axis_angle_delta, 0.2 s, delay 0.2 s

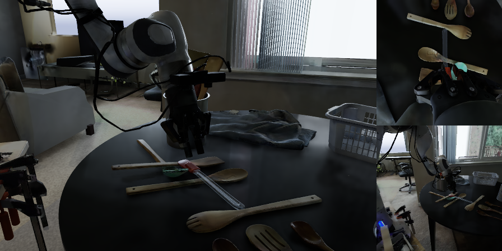R 610 -108 69, 12 -42 -90, -95 -30 1, 30. Camera 417 -732 373, 26 90 -34, 96 -27 0

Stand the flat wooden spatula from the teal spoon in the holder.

position: 0.7 -1.6 -4.2; rotation: -0.64 -0.74 0.21 0.5; gripper: 3.0
